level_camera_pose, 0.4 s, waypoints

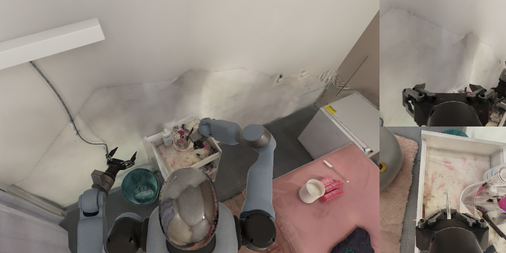R 7 1274 673, -22 97 7, -51 -18 84, 8. L -336 971 513, 26 27 93, 96 -3 -26, 103. Camera 1398, -2 83 55, 100 2 0
R502818418478597507449482584008 L416743378526527593596497474103

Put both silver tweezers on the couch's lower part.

R537813416491599506470491595000
